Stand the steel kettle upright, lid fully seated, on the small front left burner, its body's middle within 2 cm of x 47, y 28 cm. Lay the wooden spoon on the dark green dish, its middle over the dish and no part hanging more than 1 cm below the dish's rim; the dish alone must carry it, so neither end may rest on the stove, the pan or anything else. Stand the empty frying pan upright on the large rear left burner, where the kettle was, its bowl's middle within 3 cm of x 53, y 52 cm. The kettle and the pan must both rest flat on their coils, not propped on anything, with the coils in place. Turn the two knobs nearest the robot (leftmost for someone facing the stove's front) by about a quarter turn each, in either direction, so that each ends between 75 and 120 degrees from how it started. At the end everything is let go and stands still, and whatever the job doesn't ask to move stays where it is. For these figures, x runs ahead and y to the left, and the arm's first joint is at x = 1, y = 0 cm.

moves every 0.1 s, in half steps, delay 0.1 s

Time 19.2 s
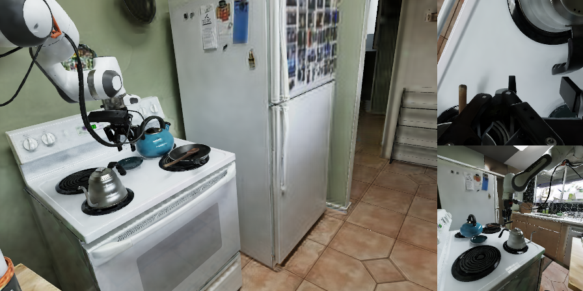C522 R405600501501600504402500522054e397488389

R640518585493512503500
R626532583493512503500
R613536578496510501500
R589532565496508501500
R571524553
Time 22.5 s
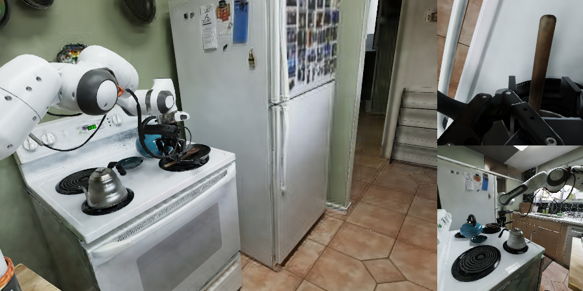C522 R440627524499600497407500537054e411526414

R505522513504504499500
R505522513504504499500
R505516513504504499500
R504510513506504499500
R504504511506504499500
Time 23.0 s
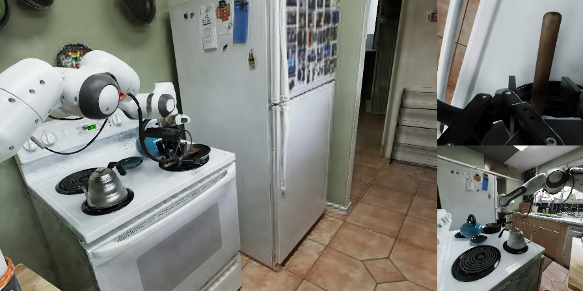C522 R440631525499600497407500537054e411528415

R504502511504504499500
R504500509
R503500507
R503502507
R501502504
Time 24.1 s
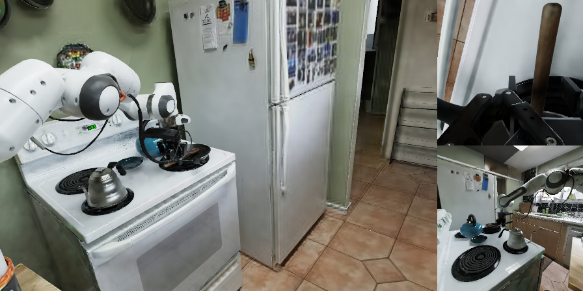C522 R441631526500600499408500539054e411529415

R500500498500500500460
R500500498500500500460
R500500498500500500460
R498500498500500500467
R498500498500500500477
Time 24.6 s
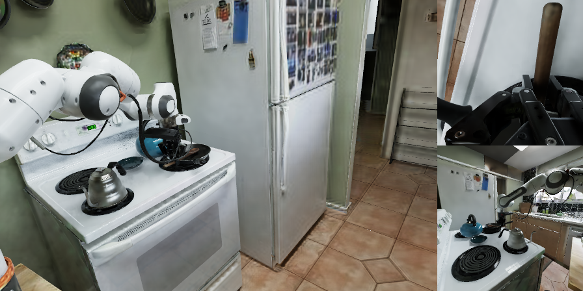C522 R441631526500600499408500539020e411529415

R498500498500498500484
R498500498500498500484
R498500498500498500484
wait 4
R498486498507500497490
R498472498511500496490
R501446496520500492490
R504422489525502489490
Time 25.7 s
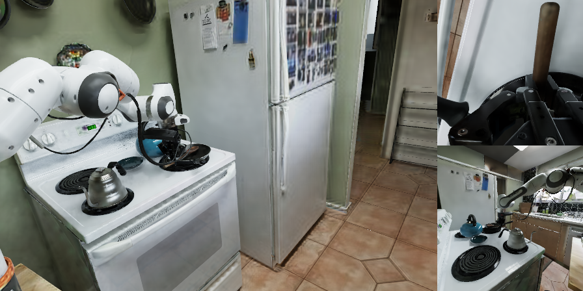C522 R440630529502600506407500537016e411525414

R504432480516502491490
R502450472507504495490
R501470474
R502486482
R502492488
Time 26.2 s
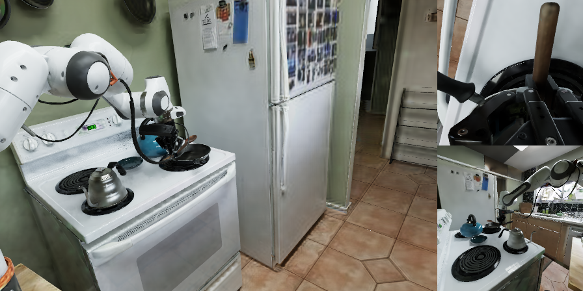C522 R440622528506599513407500537016e410516410

R504492493
R505490495
R504490499
R502492500
R498496500
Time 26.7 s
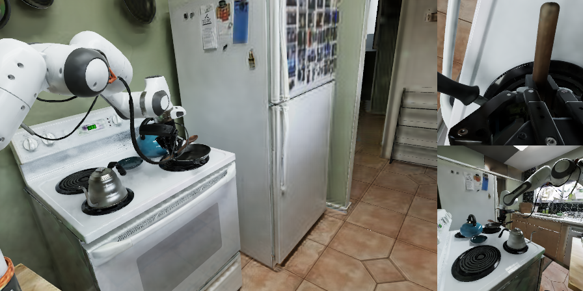C522 R441622526506599513408500539016e410514409

hold
hold
hold
hold
hold
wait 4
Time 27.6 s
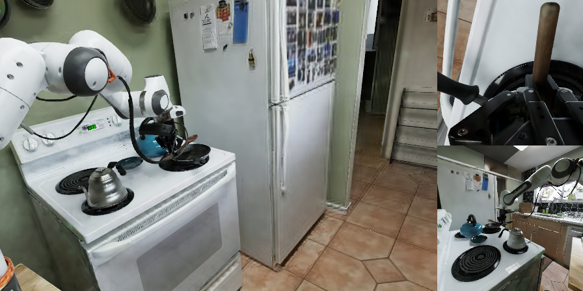C522 R441621526506599513408500539016e410513408

R489500484500492500490
R476500467500482500490
R460500443500472500490
R452496425500464500490
R451492419502464500490
R448490412502460500490
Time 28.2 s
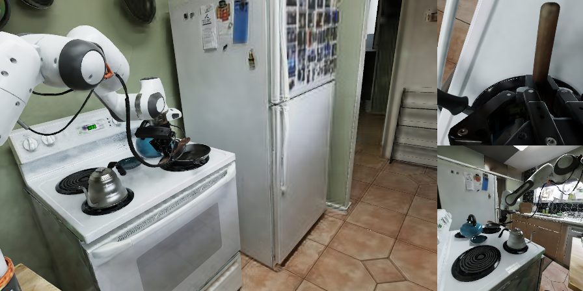C522 R435623520503599514404500528016e410509405

R445490409502458498490
R450490414502462498490
R444492423502456498490
R440492433502452498490
R439496459502446498490
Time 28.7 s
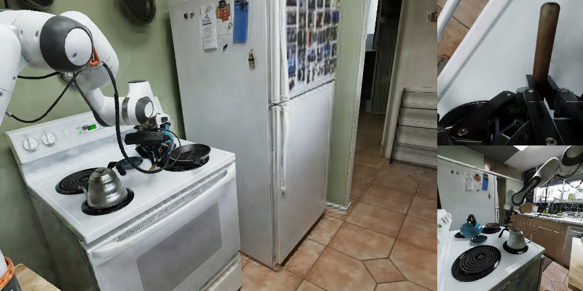C522 R424623507500599514400499503016e409499397

R441498480504444499490
R444500515504444499490
R449504541504444499490
R456508569504448501490
R459514590504450503490
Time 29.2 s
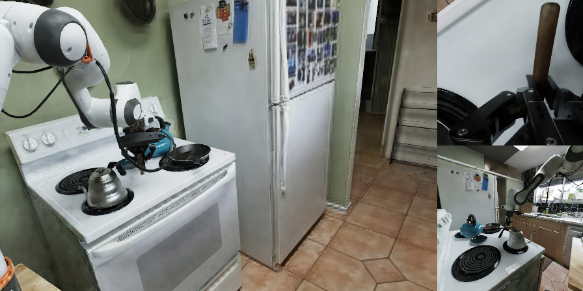C522 R411622504496599514405500469016e408496395

R472518590502458502490
R476524599500462502490
R477526605500462502490
R474526609500462502490
R471526614500462502490
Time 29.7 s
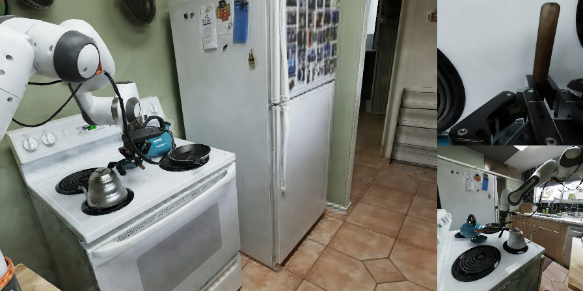C522 R404624516493599513416501446016e409505403

R473528615500462502490
R474528609499464504490
R484526589501474504490
R492540568501480504490
R500548551500486502490
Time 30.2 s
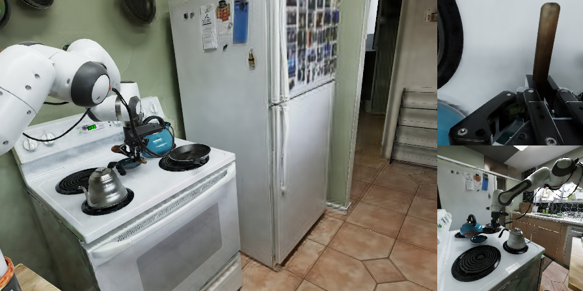C522 R398626531490599511428500430016e408518412

R500552541500488502490
R499548536500490502490
R500542533500492500490
R500534529500492500490
R501530527500492500490
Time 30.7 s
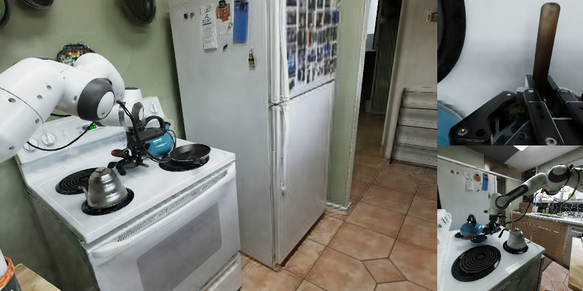C522 R397633535488599511432500427016e407527416

R501528525500492500490
R502528523500494500490
R502528521498494498490
R504524519498494498490
R505520517
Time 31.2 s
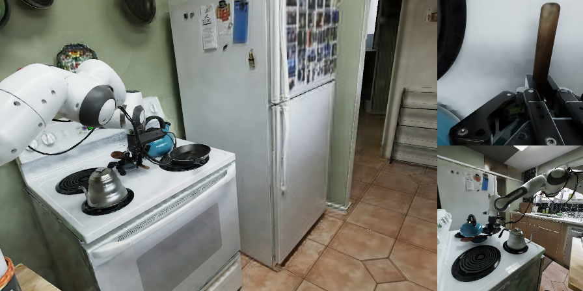C522 R396636537487599510434499425016e406531418

R505516515
R508514512
R508512512
R506510511
R504504513
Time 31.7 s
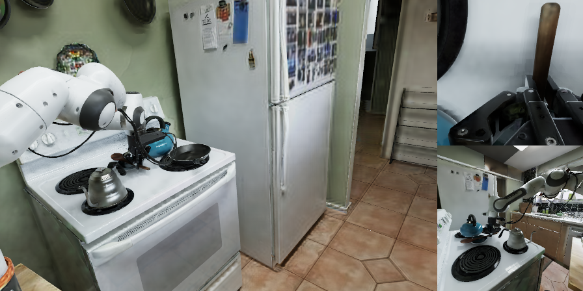C522 R396638538488599509435499424016e406533419

R502498509
R501498504
hold
hold
R498498498
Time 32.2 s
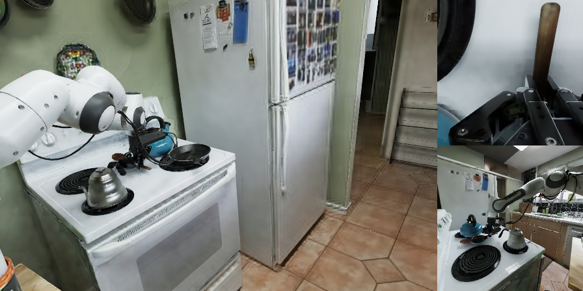C522 R397638539489599510435500424016e405535419

R496498497
R496498497
R498498498
hold
hold
hold
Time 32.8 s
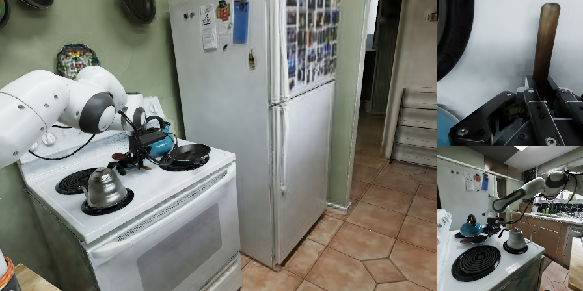C522 R397638539488599510435500424016e405535419

R500498498500500500524
R500498498500500500524
R500498498500500500524
R500498498500500500516
R500498498500500500507
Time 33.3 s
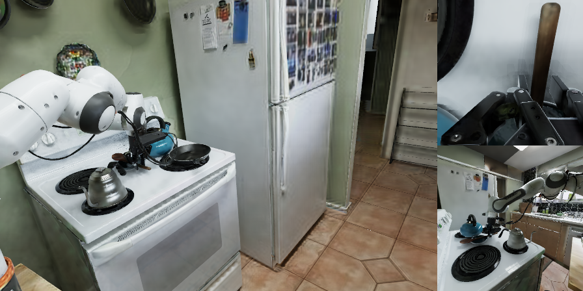C522 R397638539488599510435500424036e405535419

hold
hold
hold
hold
hold
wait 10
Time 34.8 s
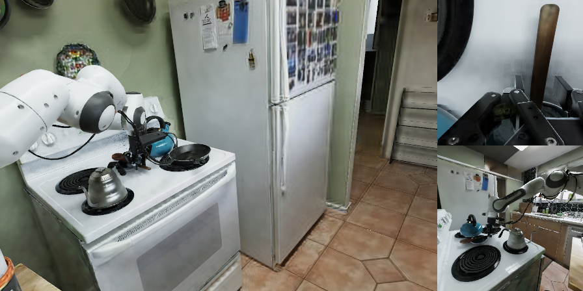C522 R397638539488599510435500424040e405534419

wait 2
R502478498
R505454495
R542428486510498490500
R575412474517496479500
R614414460528494465495
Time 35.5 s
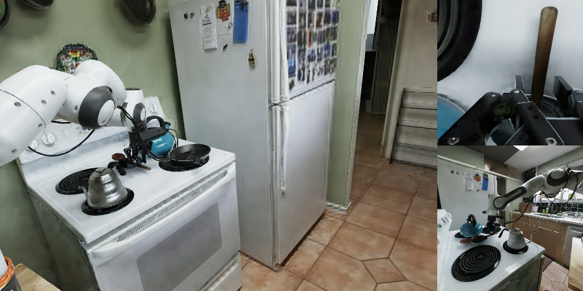C522 R401630539490599514435504424040e406528416

R645426448534492452495
R653438439537492446494
R646446434540492445500
R618452440534492452500
R590456449531492459500
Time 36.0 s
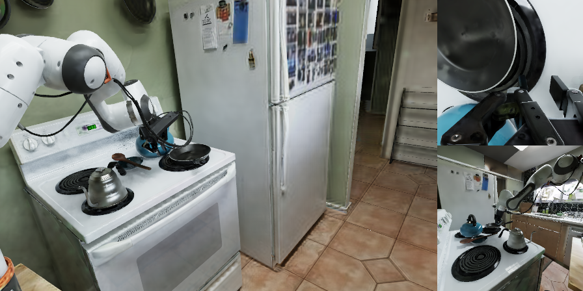C522 R430619533517592535444538426032e409510407

R552462466524494472500
R524470482518494479500
R496480497511494488500
R480488508507494493500
R471494514505494497500
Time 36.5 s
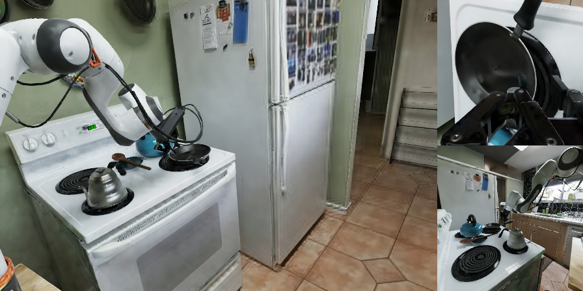C522 R445613525531583546453555431032e406502402

R470498516505496497500
R474500517505496497500
R474500517505496497500
R479500514
R487500512
